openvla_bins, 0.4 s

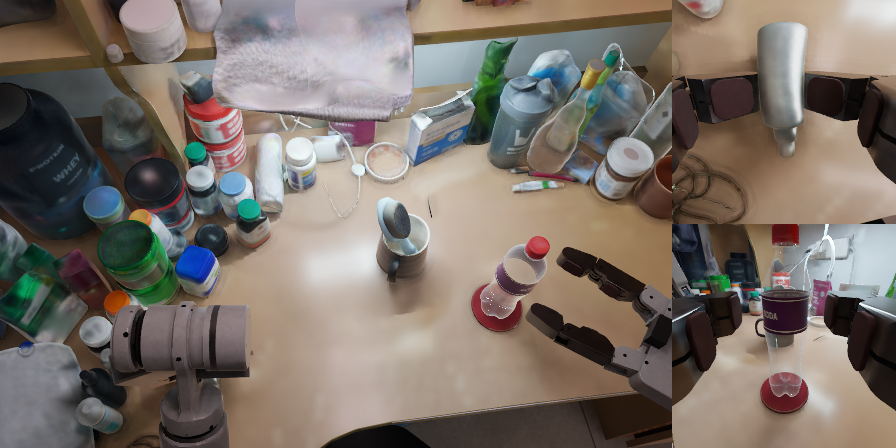R 338 96 866, -81 -48 33, 58 -70 41, 101. L -232 246 978, -6 30 95, 96 -26 14, 10. Camera 991, 0 -47 -88

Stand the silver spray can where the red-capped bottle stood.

128 128 128 128 128 128 254 128 126 124 126 128 128 2
